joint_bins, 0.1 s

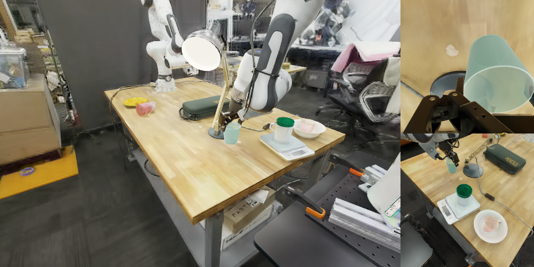R joints 12 32 -11 -136 -13 188 25, 569 12 104, 34 -6 -94, 17 99 0, 76. Camera 11 560 508, 72 -50 -49, -58 -82 -2

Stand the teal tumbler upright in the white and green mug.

128 128 128 128 128 128 128 105
